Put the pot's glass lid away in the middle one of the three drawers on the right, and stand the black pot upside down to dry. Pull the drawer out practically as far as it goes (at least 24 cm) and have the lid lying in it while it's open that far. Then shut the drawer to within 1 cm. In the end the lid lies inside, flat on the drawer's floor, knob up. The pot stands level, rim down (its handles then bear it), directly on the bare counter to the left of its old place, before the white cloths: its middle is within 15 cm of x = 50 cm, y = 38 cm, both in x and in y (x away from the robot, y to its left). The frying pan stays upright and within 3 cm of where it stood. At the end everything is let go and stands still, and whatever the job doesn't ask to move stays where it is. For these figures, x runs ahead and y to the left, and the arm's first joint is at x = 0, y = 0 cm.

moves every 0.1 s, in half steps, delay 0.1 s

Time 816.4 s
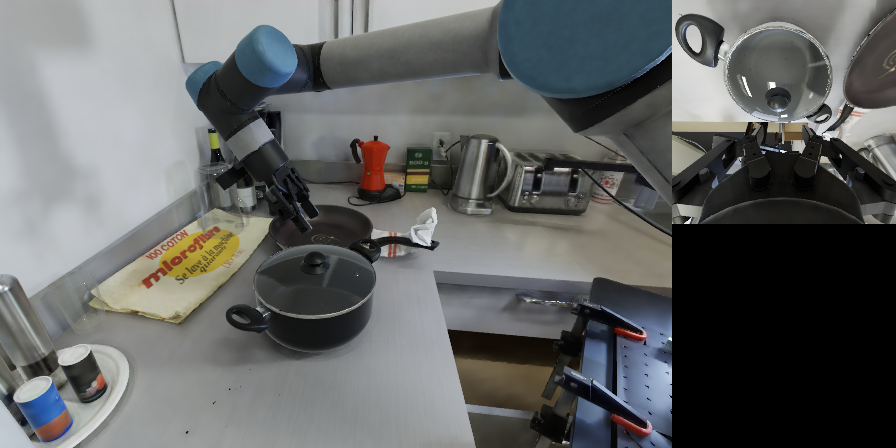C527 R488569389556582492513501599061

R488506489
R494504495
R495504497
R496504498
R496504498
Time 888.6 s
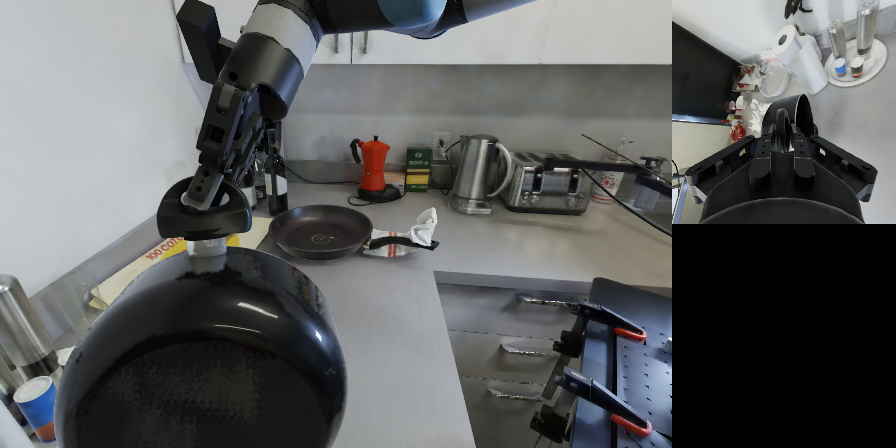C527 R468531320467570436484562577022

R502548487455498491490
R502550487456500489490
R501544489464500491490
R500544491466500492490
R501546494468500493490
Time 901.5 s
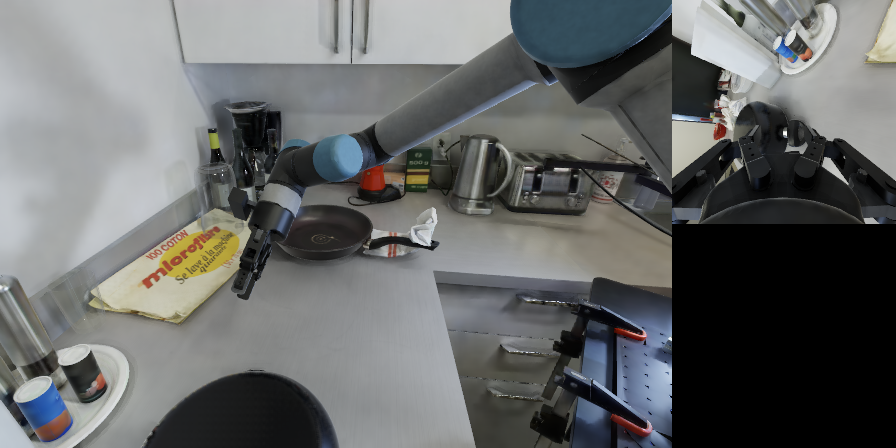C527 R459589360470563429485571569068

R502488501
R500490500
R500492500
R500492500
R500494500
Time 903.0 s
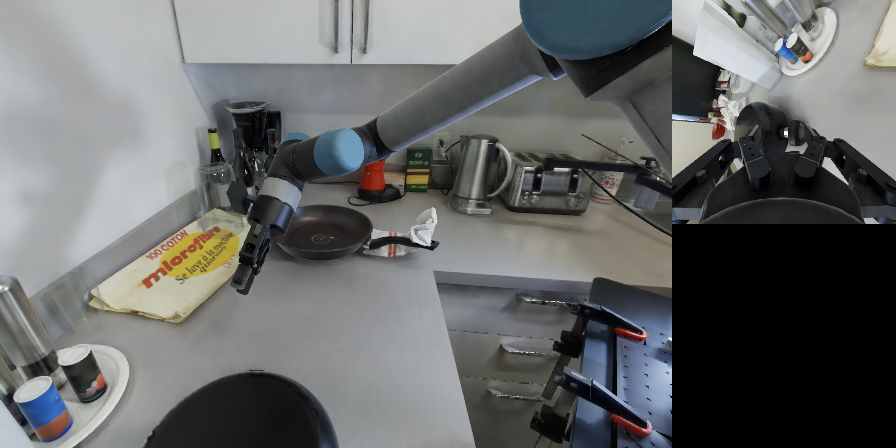C527 R459587360470564430484569570068

hold
hold
hold
hold
hold
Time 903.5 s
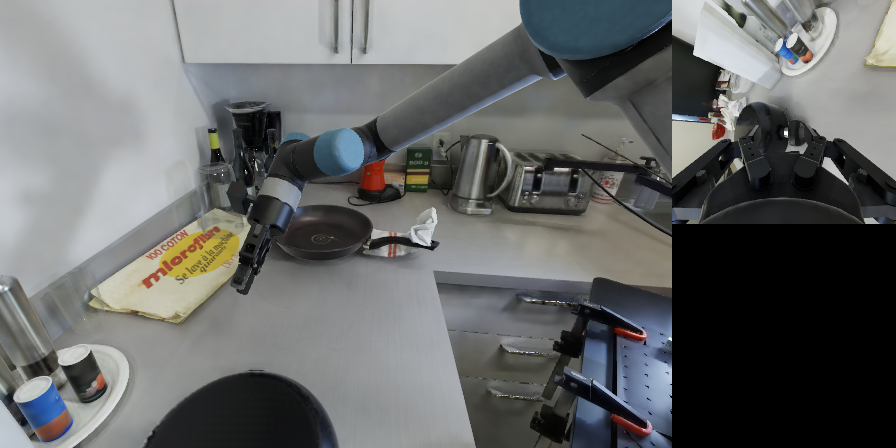C527 R459587360470564430484569570068

done
